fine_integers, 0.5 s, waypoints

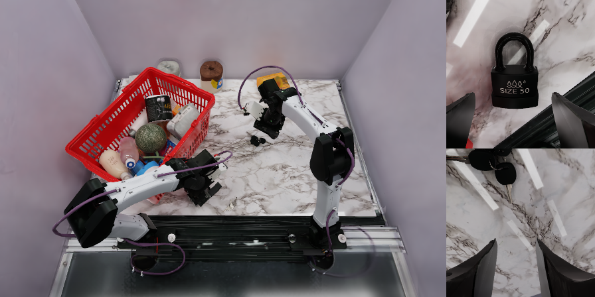R 401 -172 100, 20 7 -98, 91 -39 16, 41. L 159 125 52, 20 -23 -95, -76 -65 -1, 81. Camera -147 38 932, 49 -1 -87, 0 -100 1
40091,-17189,9973,25530,17005,3178,4110,15855,12532,5159,27116,-12579,4262,8072

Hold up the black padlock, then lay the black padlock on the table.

40094,-17204,9971,25532,17000,3176,4000,16273,11894,2426,26928,-12670,4517,8026
